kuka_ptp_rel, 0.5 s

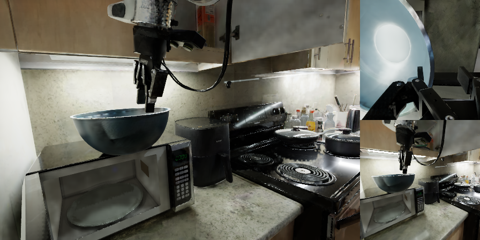R joints 28 -1 3 -103 -9 119 -51, 556 304 433, 31 4 -95, -95 8 -31, 53. Camera 163 485 455, 80 -58 -15, -59 -81 -5

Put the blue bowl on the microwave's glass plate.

PTP_REL {A1 11.24, A2 -0.99, A3 -11.93, A4 -1.13, A5 -1.51, A6 0.97, A7 -5.65}
GRIP(52.5)
